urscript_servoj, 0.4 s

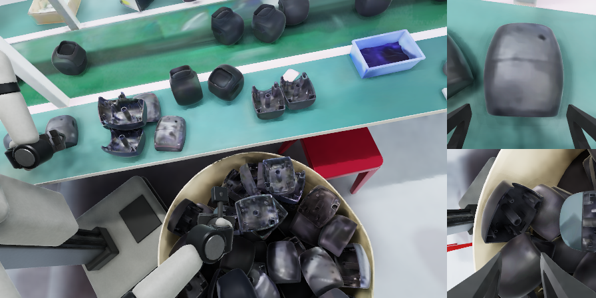R joints -44 75 -51 -94 33 38 -74, 364 -335 9, -18 52 -84, 69 -54 -48, 36. L joints -96 17 -120 -132 -40 -85 -82, 118 201 70, 24 63 -74, 93 -36 -1, 90. Camera 408 -480 752, 18 36 -92, 77 -63 -10
servoj([-0.7734, 1.3167, -0.8957, -1.6427, 0.5710, 0.6553, -1.2834]) # right
rq_move(153) # right
servoj([-1.6798, 0.2940, -2.0942, -2.3095, -0.6917, -1.4836, -1.4392]) # left
rq_move(1) # left

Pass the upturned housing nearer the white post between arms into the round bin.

rq_move(152) # right
servoj([-1.6243, 0.2069, -2.1474, -2.2554, -0.8061, -1.4147, -1.3564]) # left
rq_move(0) # left
